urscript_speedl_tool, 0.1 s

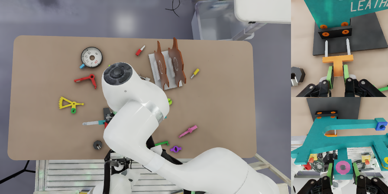R -19 785 -40, 4 92 -39, 99 0 10, 37. L -61 989 -141, -7 70 72, 100 0 9, 18. Camera 1020, 6 99 8, 100 -6 0

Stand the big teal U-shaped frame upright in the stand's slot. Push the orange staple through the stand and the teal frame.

speedl(in_tool([0.016, 0.000, 0.037, 0.00, 0.00, 0.00]), a=5) # right
rq_move(254) # right
speedl(in_tool([0.000, 0.000, 0.000, 0.00, 0.00, 0.00]), a=5) # left
rq_move(254) # left
